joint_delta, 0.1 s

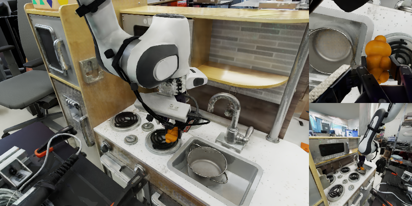R joints -7 43 2 -118 -2 165 -16, 584 -36 167, 6 2 -100, -23 97 1, 40. Camera 209 -314 572, 62 58 -53, 66 -75 -5

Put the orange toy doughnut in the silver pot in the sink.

R480562469603547472564460
